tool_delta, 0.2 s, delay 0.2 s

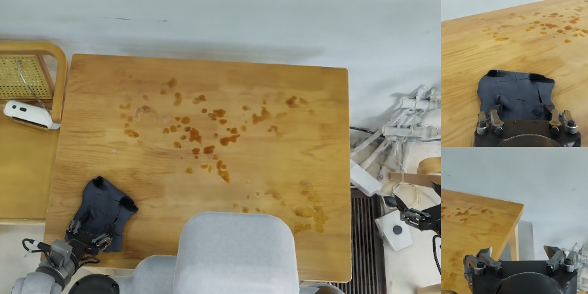R 441 1232 295, -28 58 77, 94 1 33, 88. L -300 1396 254, 31 67 68, 90 2 -43, 64. Camera 1414, 0 95 31, 100 0 0

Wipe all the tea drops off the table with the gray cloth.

L510556516485498509493
